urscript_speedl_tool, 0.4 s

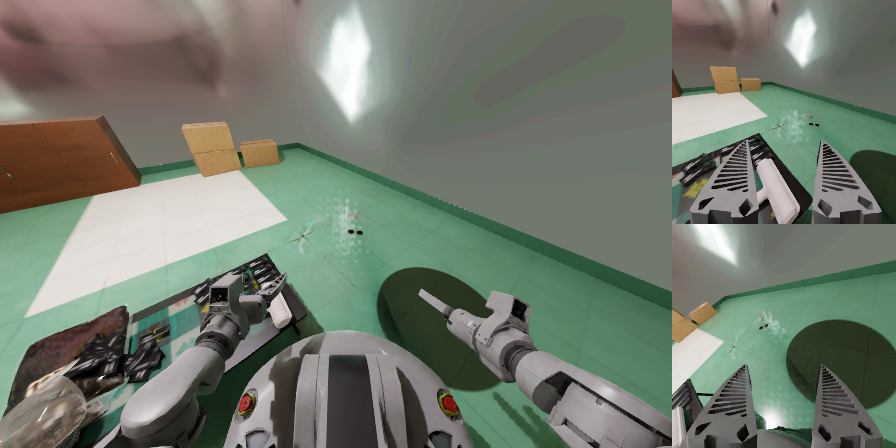R 307 511 302, 2 62 78, 86 39 -33, 119. L -216 461 363, 0 36 93, 100 -3 1, 119. Base. Camera 733, 0 59 81, 100 0 0

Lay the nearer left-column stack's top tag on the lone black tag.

speedl(in_tool([0.000, 0.000, 0.000, 0.00, 0.00, 0.00]), a=5) # right
rq_move(3) # right
speedl(in_tool([0.000, 0.000, 0.000, 0.00, 0.00, 0.00]), a=5) # left
rq_move(2) # left
set_base([0.047, 0.006, -0.083])
